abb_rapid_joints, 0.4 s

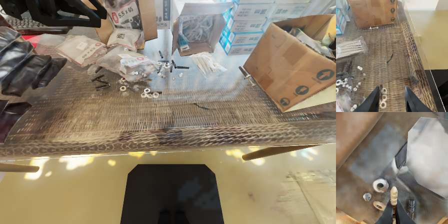R joints -120 70 118 -82 -100 45 82, 528 -427 164, 12 14 -98, 82 -58 2, 3. L joints 92 -63 -79 106 107 -47 -46, 454 146 251, -3 -88 -48, -100 3 0, 29. Torso joints 140. Base. Camera 219 26 332, 50 0 -86, 0 -100 0
T_ROB_R: MoveAbsJ [-119.9,70.2,117.5,-82.1,-100.1,45.1,81.6], vmax, fine, tool0;
T_ROB_R: g_MoveTo 3.1;
T_ROB_L: MoveAbsJ [92.0,-63.4,-79.4,105.9,107.2,-47.5,-46.1], vmax, fine, tool0;
T_ROB_L: g_MoveTo 28.9;
Set_torso [140.0];
Set_base [0.0,0.0,0.0];

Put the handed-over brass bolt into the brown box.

T_ROB_R: MoveAbsJ [-118.4,70.4,117.7,-82.5,-98.2,45.1,79.3], vmax, fine, tool0;
T_ROB_R: g_MoveTo 0.0;
T_ROB_L: MoveAbsJ [91.4,-64.0,-78.4,105.8,107.8,-48.0,-47.8], vmax, fine, tool0;
T_ROB_L: g_MoveTo 30.4;
